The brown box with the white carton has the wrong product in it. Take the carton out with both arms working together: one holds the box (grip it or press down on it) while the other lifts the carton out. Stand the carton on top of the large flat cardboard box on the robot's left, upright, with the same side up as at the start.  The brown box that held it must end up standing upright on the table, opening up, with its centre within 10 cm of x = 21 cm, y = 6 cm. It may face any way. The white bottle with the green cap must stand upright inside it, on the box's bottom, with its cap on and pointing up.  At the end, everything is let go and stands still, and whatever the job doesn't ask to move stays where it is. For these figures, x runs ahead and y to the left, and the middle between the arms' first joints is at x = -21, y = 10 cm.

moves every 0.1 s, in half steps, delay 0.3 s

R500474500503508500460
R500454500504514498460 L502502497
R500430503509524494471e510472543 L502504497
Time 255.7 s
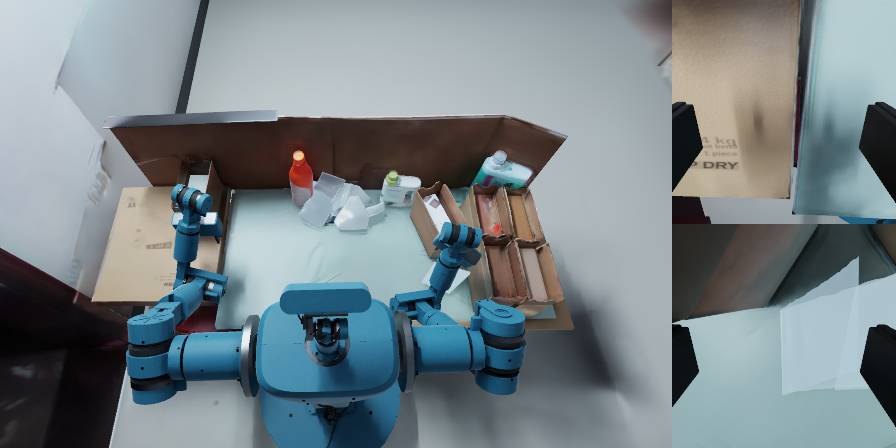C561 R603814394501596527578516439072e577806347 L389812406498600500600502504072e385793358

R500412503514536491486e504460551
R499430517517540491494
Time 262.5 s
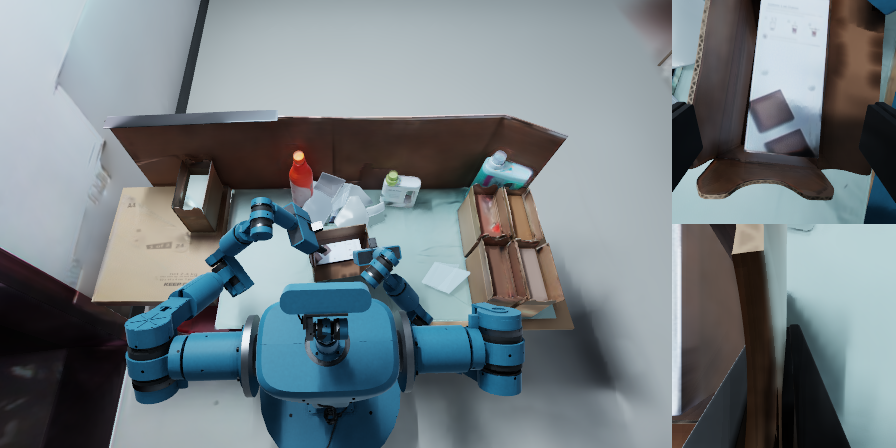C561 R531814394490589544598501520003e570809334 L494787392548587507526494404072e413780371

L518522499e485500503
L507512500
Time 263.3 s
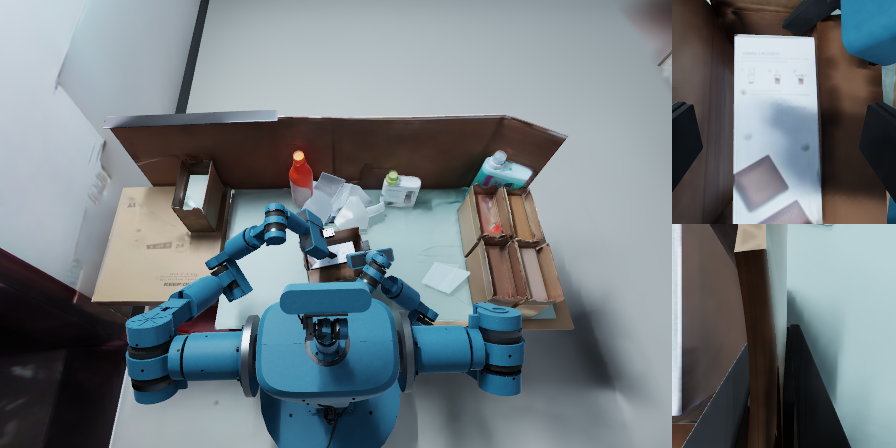C561 R528817394490589544598501521003e574809336 L500794392550586506522494403072e413782370

L517520508498502499500
L533540515
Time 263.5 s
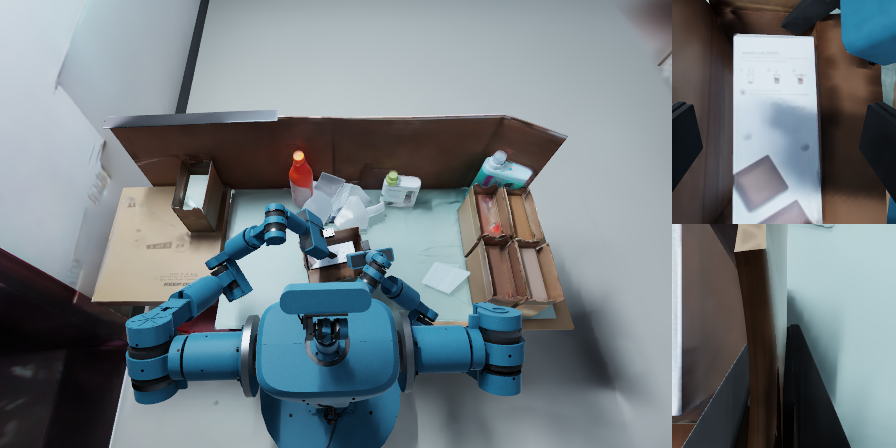C561 R528817394490589544598501521003e574809336 L500794392550586506522494403072e413783370

L524548538494500501500
L511548558490500500500
L506536545491500498500
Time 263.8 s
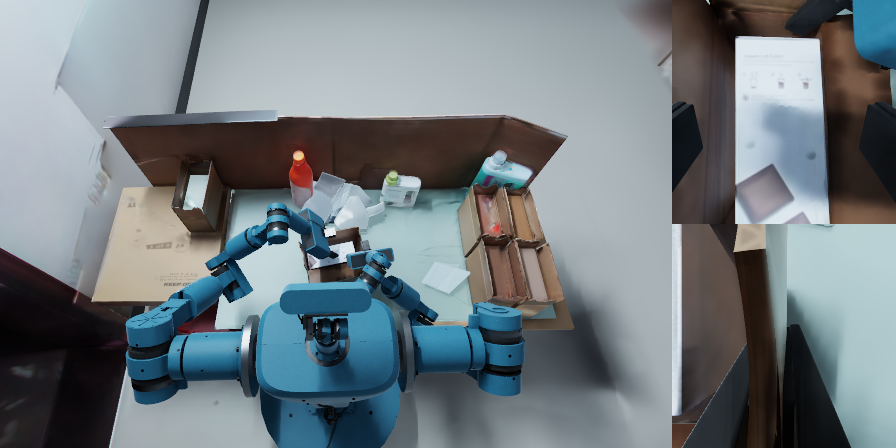C561 R528817394490589544598501520003e574809336 L502797393550586505521494402072e413783369

L506524525
L511518488
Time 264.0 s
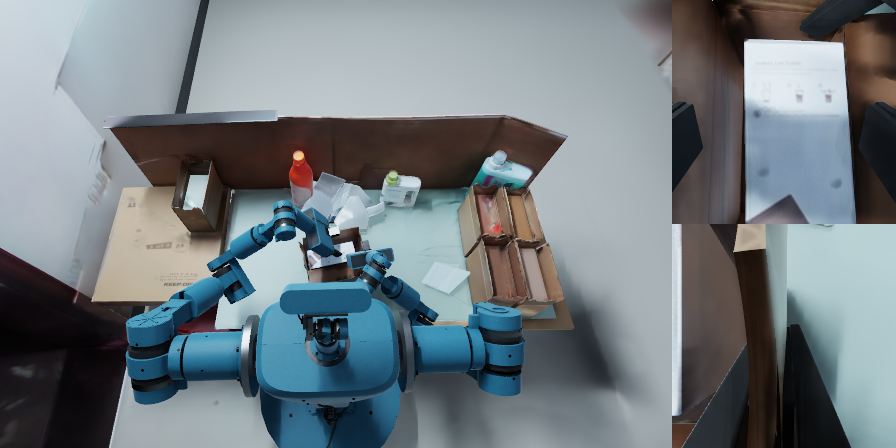C561 R528817394490589544598501520003e575809336 L505803398550586503521491403072e414784369

L517512458e501516488
L515516464e498514489
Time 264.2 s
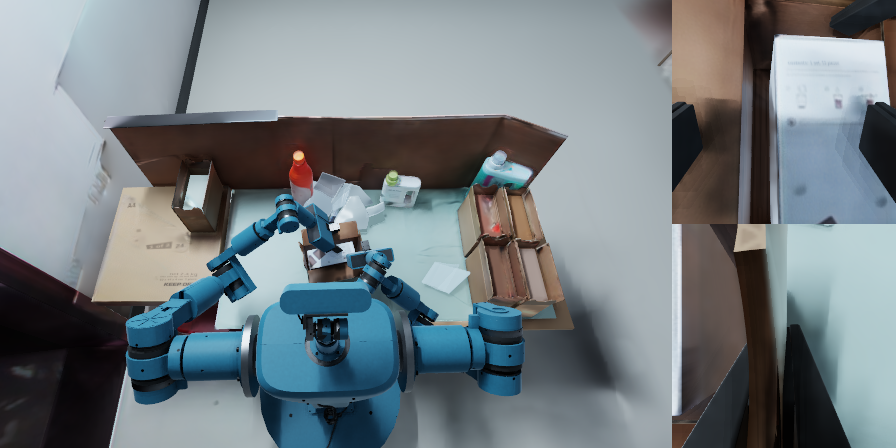C561 R528817394490589544598501520003e575809336 L505806403551586501521489403072e414783369

L510522480
L506514489
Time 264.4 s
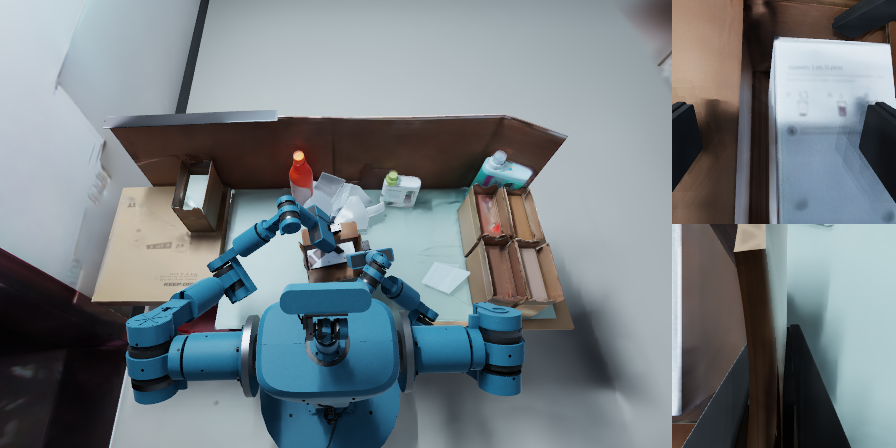C561 R528817394490589544598501520003e575809336 L507808400551586501521488403072e414784368

L502506491
L505502481498498499500
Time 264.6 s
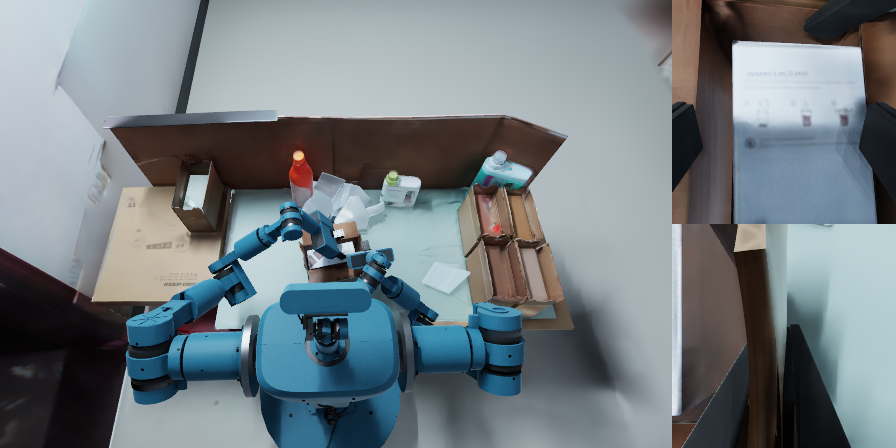C561 R528817394490589544598501520003e575809336 L509809397551586500520488403072e414786367

L507502470498496499500
L510500467500494500500
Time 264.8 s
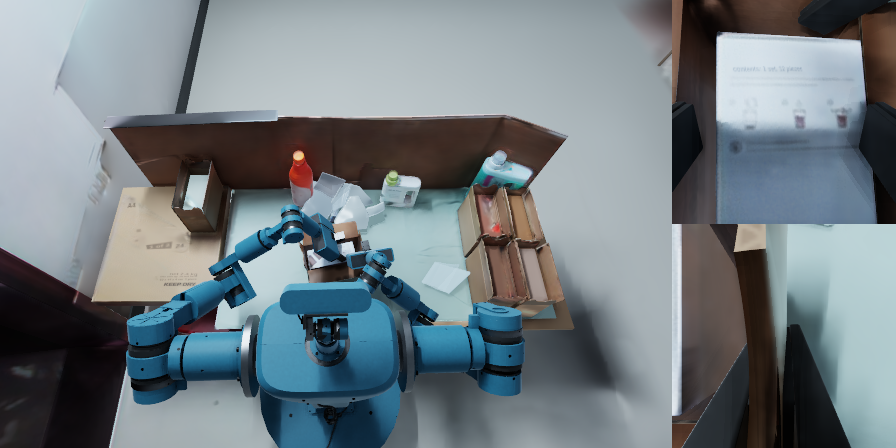C561 R528817394490589544598501520003e575809336 L509811396551586500520488403072e415787366

L511500466500494500500
L507504478506496502500
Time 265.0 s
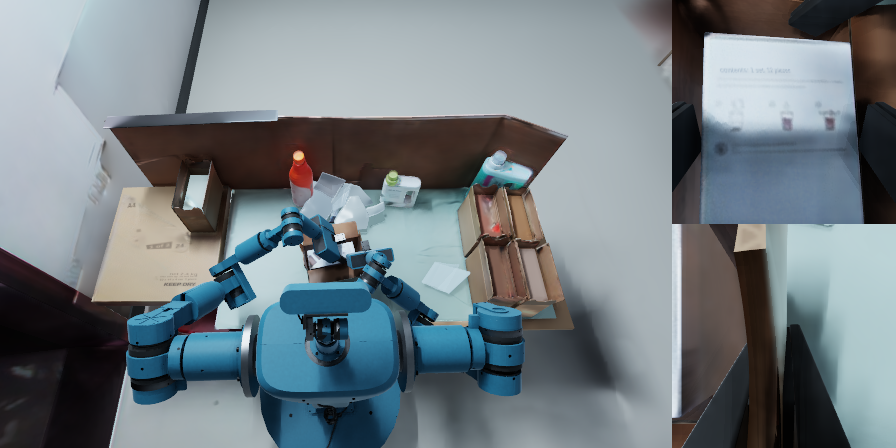C561 R528817394490589544598501521003e575809336 L510811394552586501522488403072e415788365

L504506488512500504500e515518481
L504506488510502503500e519518479
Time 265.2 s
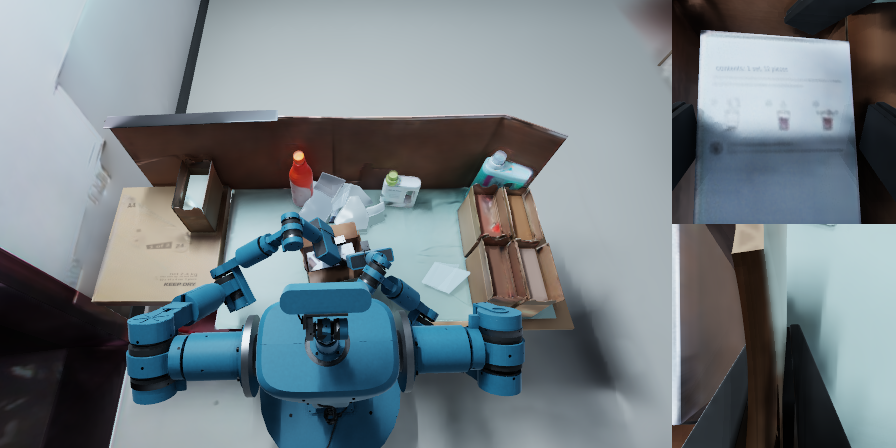C561 R528817394489589544597500524003e574809336 L509811392551586505526490404074e415790364

L506504489507502500500
L499504504504504501500
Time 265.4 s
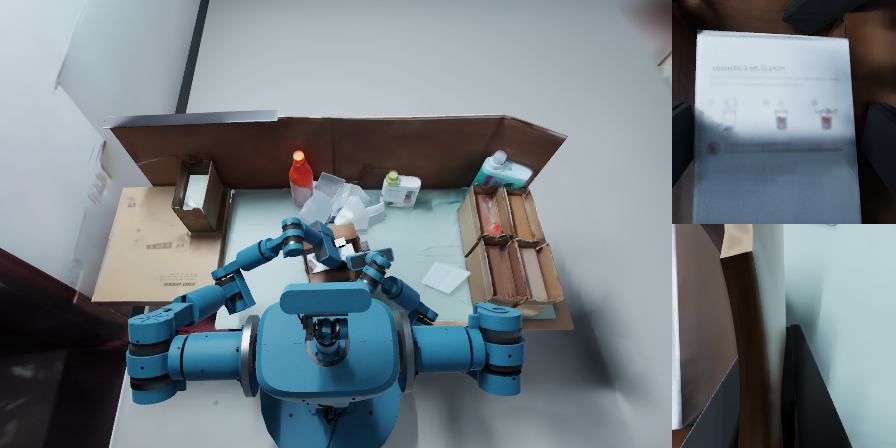C561 R528817393489589544597500524003e574809336 L510812391549587509527495404075e417791362

L495504516503508502500
L493504522503508502500e502498501
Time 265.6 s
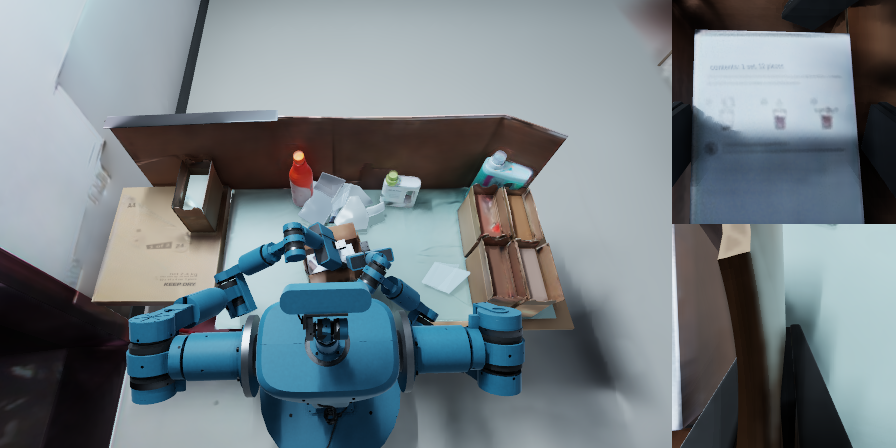C561 R528817393490589543597500524003e574809336 L510812391549587512527498404075e417793361

L491504526503506500500e501502498
L496502515
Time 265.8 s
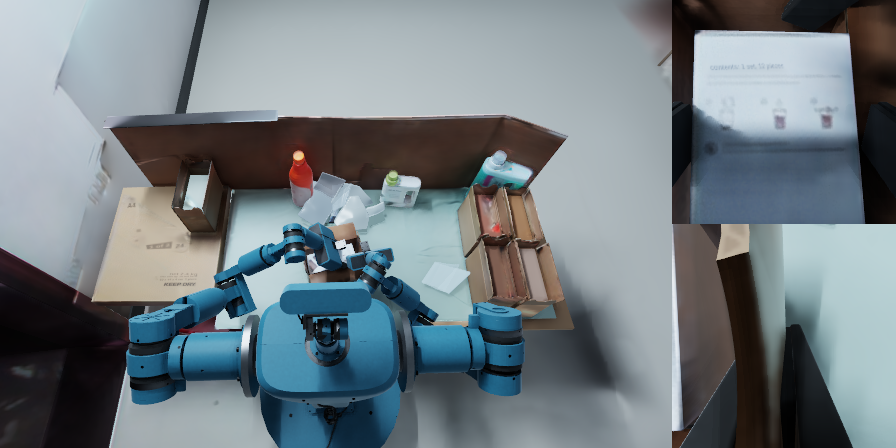C561 R528817393490589544597500523003e574809336 L510812391549586512525499403075e417792361

L499502504
hold
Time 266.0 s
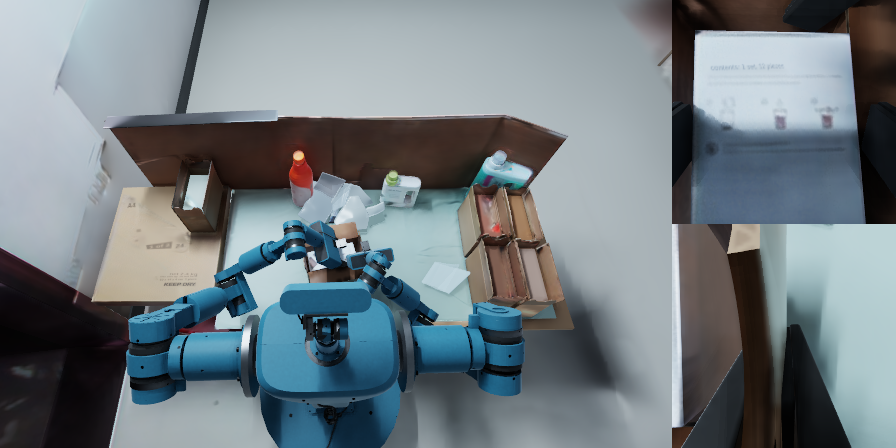C561 R528818394490589544598501521003e575809336 L510812393550586511522500402075e418792361

hold
L498500499499500502460
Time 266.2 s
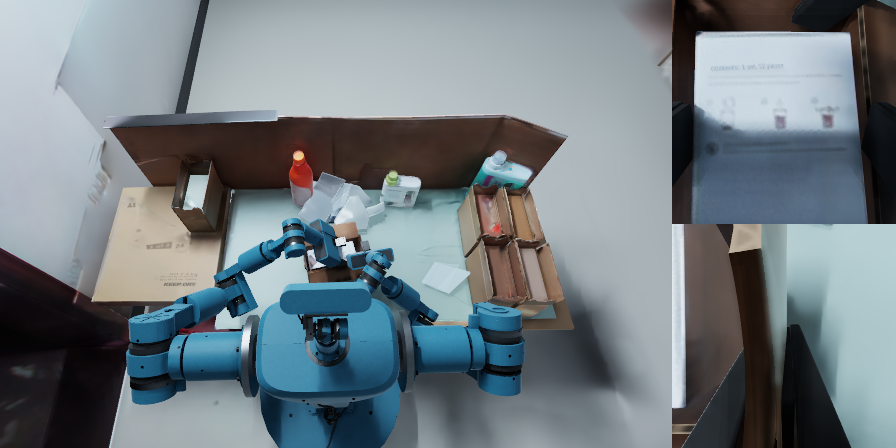C561 R528818394490589544598501521003e575809336 L510812394550586510521500402075e417792361

L498500499499500502460
L500500500500500500460
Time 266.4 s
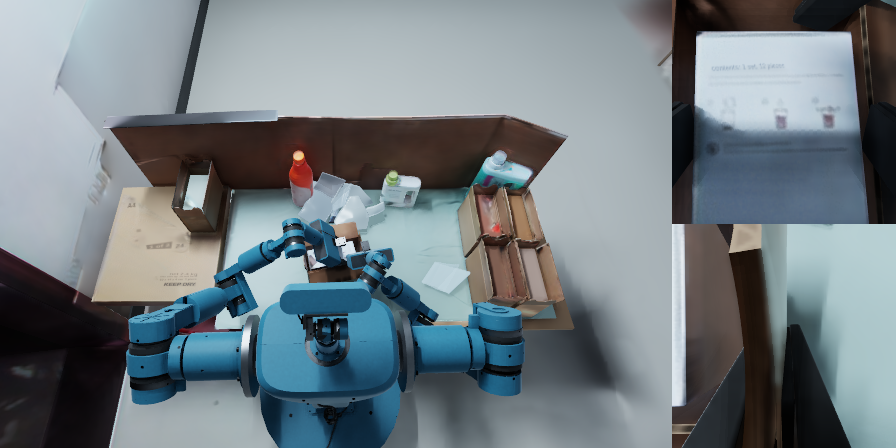C561 R528818394490589544598501521003e575809336 L510812394550586511521500402075e417792361

L500500500500500500460
L500500500500500500460
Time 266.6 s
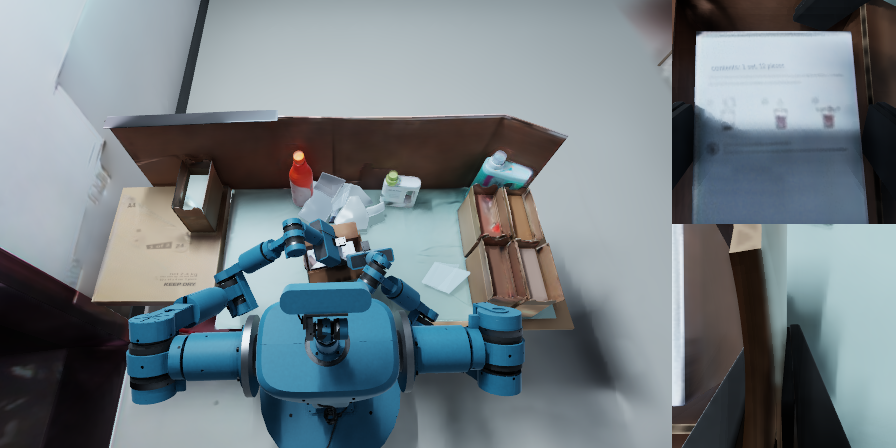C561 R528818394490589544598501521003e575809336 L510812394550586510521500402073e418792361

L498480506
L497460513
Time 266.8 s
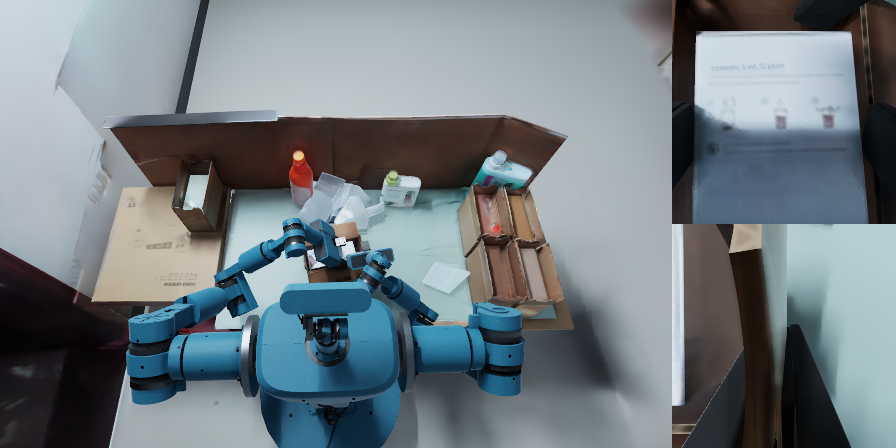C561 R528818394490589544598501521003e575809336 L510812394550586510521500402073e418792361

L498432516
L499406514
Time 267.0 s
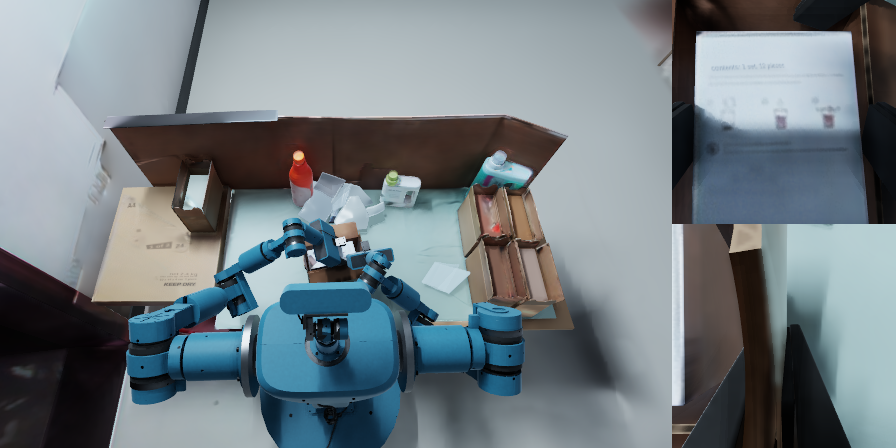C561 R528818394490589544598501521003e575809336 L509812394549587510521500402073e418792361

L502388511
L501378506
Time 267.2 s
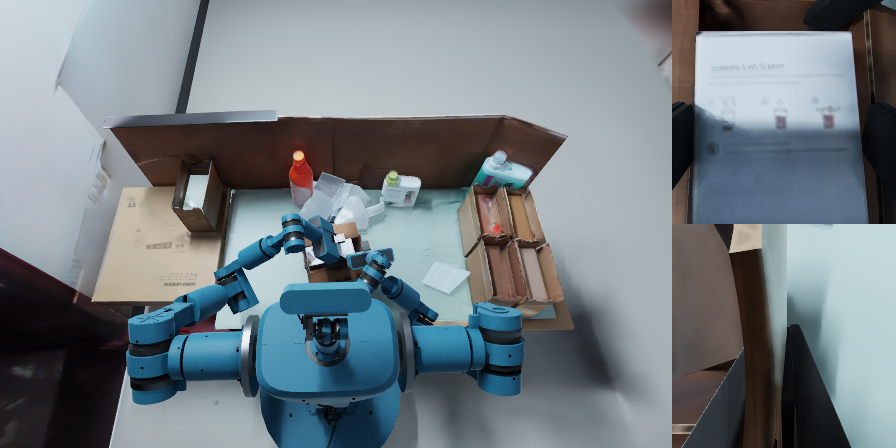C561 R528818394490589544598501521003e575809336 L508807396548587510521500402073e418788364

L501386506e502406554
L501400508e487404553
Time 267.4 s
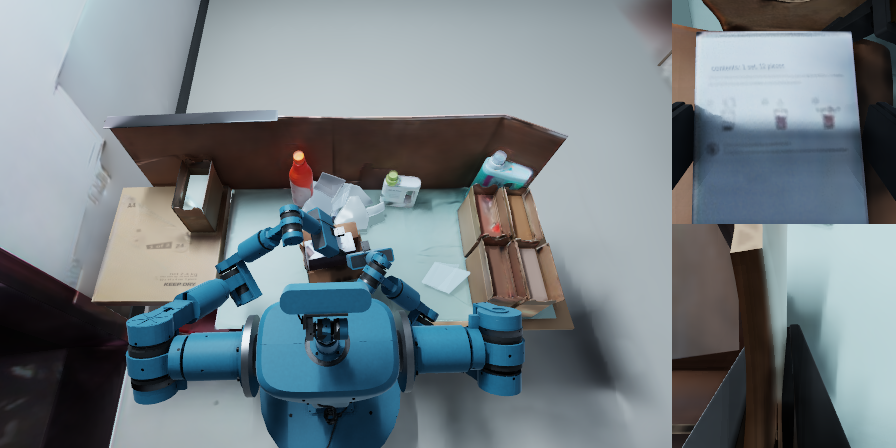C561 R528818394490589544598501521003e575809336 L508796397548587510521499402073e421782368

L492418514
L495428514
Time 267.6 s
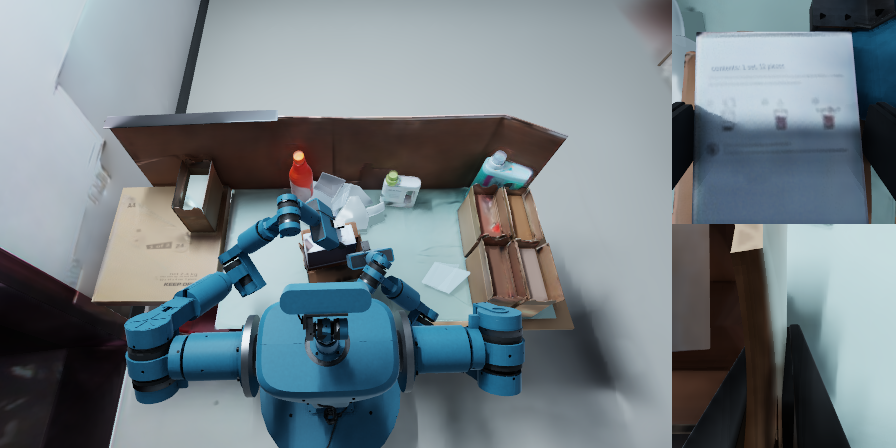C561 R528818394490589544598501521003e575809336 L508783397549587510521499402073e424774373

L496444512e481436528
L496456509e472440527
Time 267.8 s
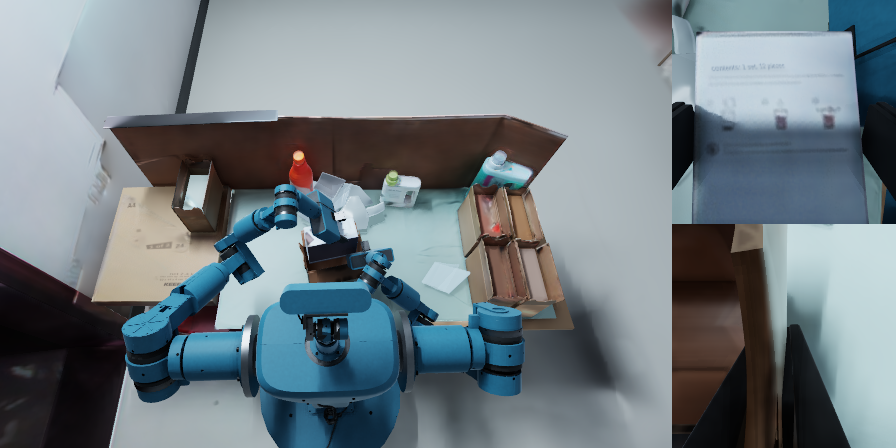C561 R528818394490589544598501521003e575809336 L508773398549586510521500402073e423764378

L493476510
L499492504
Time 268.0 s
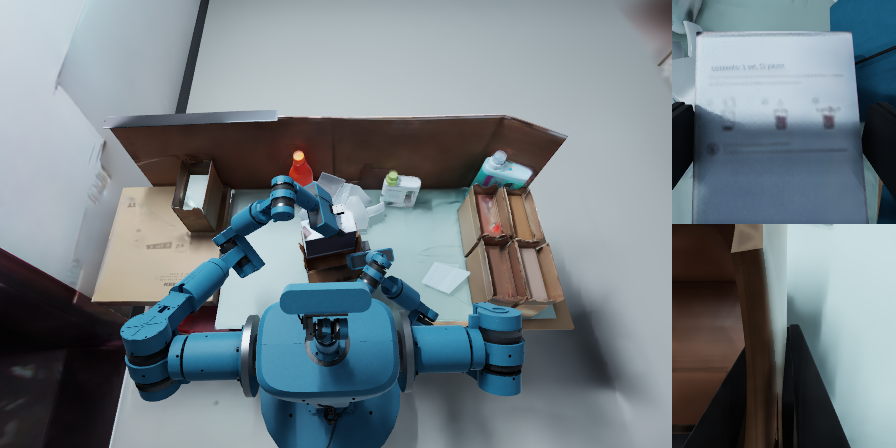C561 R528818394490589544598501521003e575809336 L508766399549586510520499402073e422758381

hold
hold
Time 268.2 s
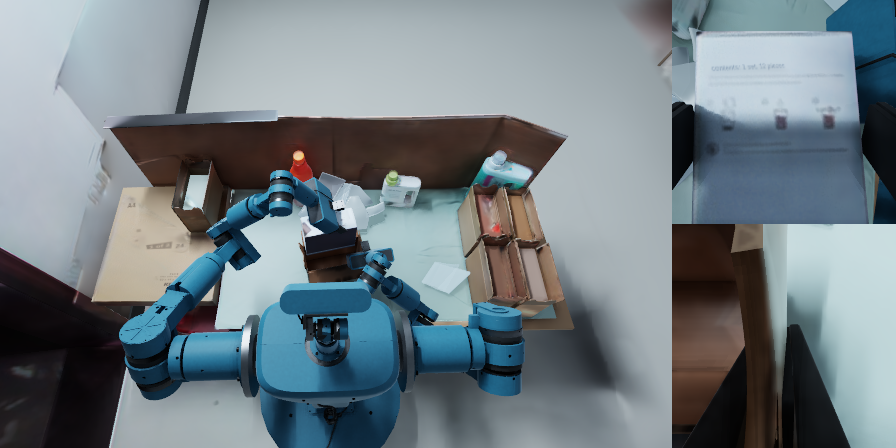C561 R528818394490589544598501521003e575809336 L507762400549586510520500402073e420752383

hold
R500500500500500500540 L474498508
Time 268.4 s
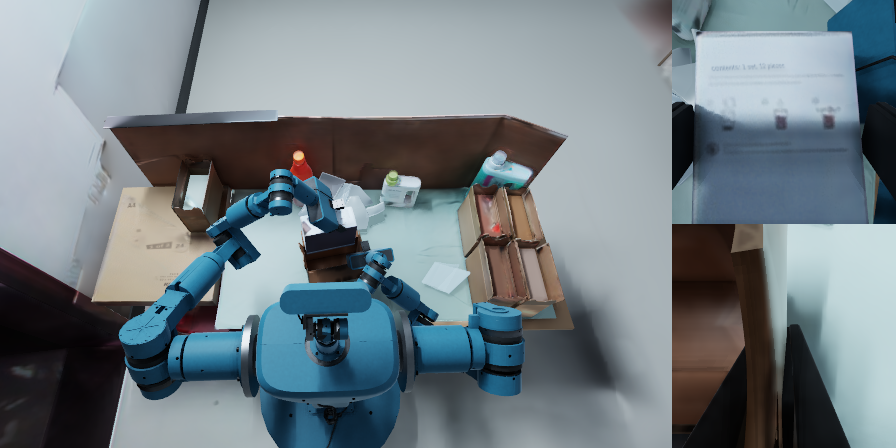C561 R528817394490589544598501521003e575809336 L507762400549587510521500402073e419752383

R500500500500500500540 L447496517498500499490
R500496500500500500540 L414496527
R500494500500500500540e513492523 L388498535e404502507
R497482508500500500528e508482536 L372504536e394510500
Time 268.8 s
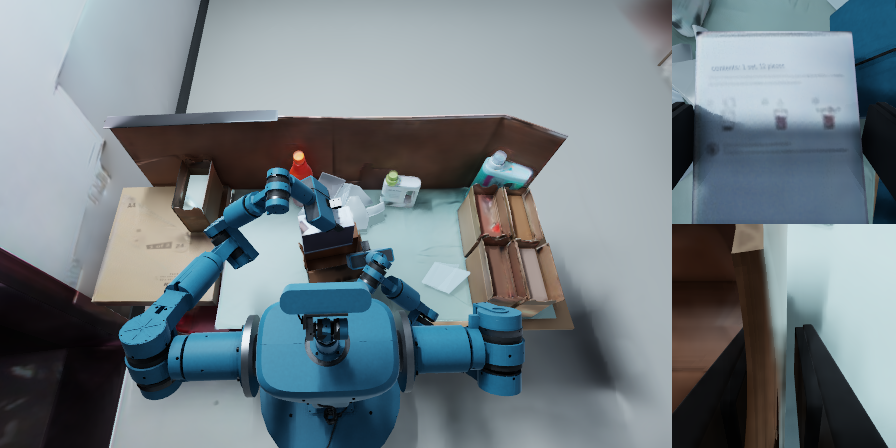C561 R528817394490589544598501521021e575809336 L503762401549586510521499402073e417752384

R498468516501500498512 L362512536499496502490
R494448531 L362522533
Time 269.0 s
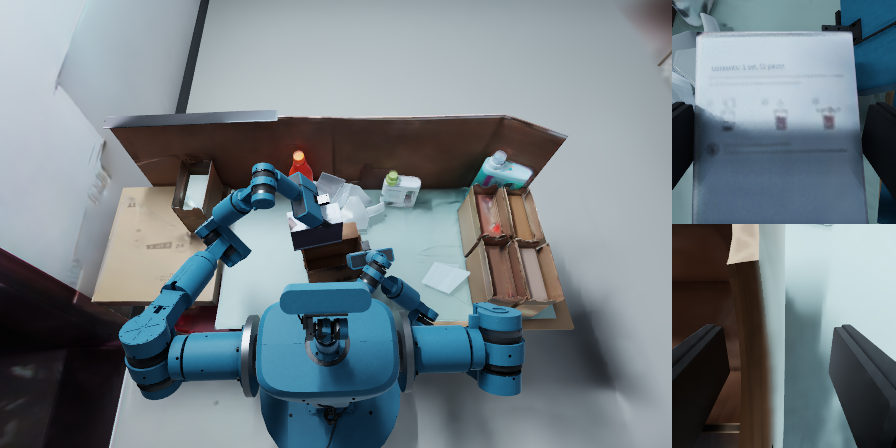C561 R528817394490589544598501521052e575809337 L493761404550586509520499402073e409753384

R492436544 L361528530500494500490
R494432571e497440583 L363534518498494499490
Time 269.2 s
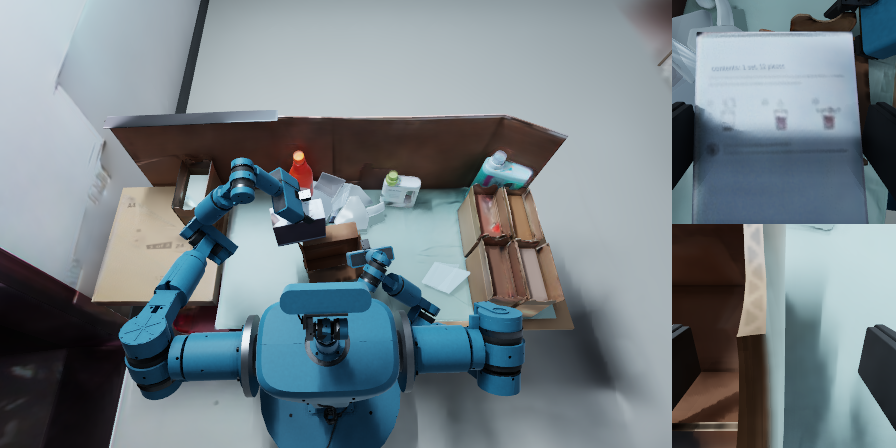C561 R528815395490589544598501521071e575807341 L479762408549586510521499402073e397754384

R497432593506500502500e515434592 L362538510497494500490e408542455
R507442606513502503500 L363544501499494502490e413546449
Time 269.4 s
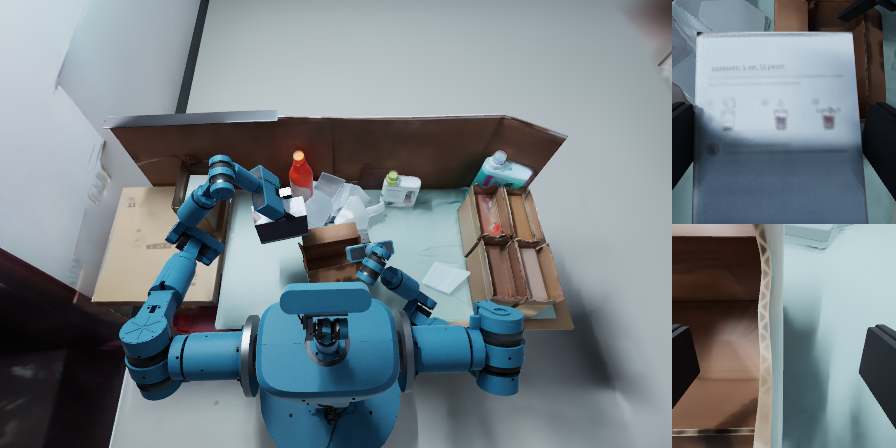C561 R527807400490589544598500520071e572801349 L460765412549586510523499403073e383758381

R512458610516502502500 L369548493500494500490
R526478611514502501500 L369556491
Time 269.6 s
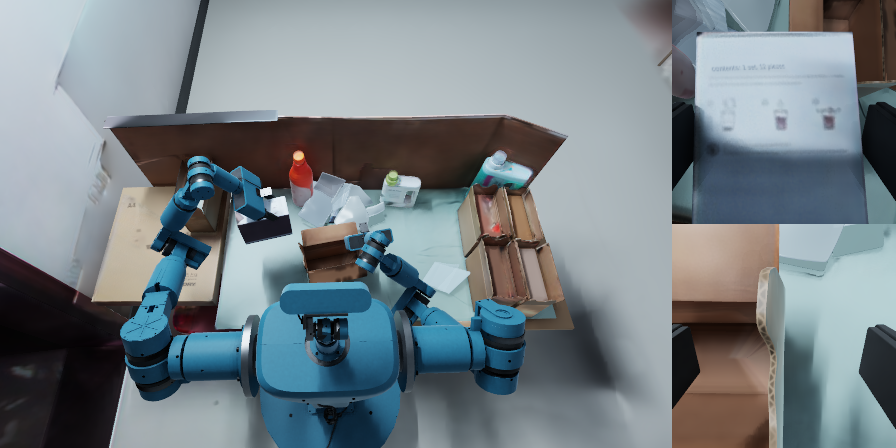C561 R527800410490589545598501521071e573795357 L445769413549587510524498403073e372762376

R538492609512504501500e567472541 L370562489498496499490
R555498600510504503500e576478533 L373564486497494500490
